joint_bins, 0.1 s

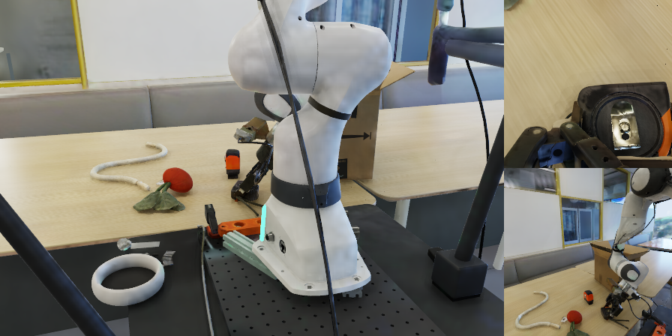R joints -10 25 1 -148 105 146 10, 392 15 17, 32 51 -80, 84 -54 -1, 68. Camera -664 275 489, 90 -25 -35, -26 -96 0

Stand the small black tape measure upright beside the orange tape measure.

129 124 128 126 126 130 131 80
